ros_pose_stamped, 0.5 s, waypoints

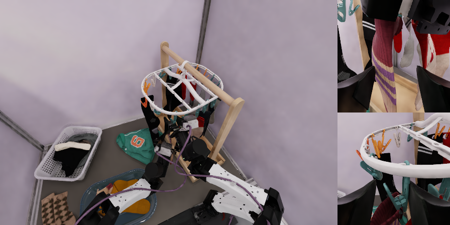R 340 -217 409, 94 -2 35, 3 -99 -15, 46. L 320 -216 304, 67 -59 45, -66 -75 0, 66. Camera -59 -41 916, 63 -26 -73, -38 -92 0
right_pose: {position: {x: 0.3404, y: -0.2166, z: 0.4091}, orientation: {x: -0.568, y: 0.054, z: -0.819, w: 0.057}}
right_gripper: {position: 0.0459}
left_pose: {position: {x: 0.3199, y: -0.2164, z: 0.3043}, orientation: {x: 0.490, y: -0.186, z: 0.797, w: 0.298}}
left_gripper: {position: 0.0659}

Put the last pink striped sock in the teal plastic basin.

right_pose: {position: {x: 0.3413, y: -0.2154, z: 0.4079}, orientation: {x: -0.569, y: 0.051, z: -0.818, w: 0.059}}
right_gripper: {position: 0.0465}
left_pose: {position: {x: 0.3308, y: -0.2176, z: 0.2935}, orientation: {x: 0.498, y: -0.187, z: 0.795, w: 0.290}}
left_gripper: {position: 0.0000}
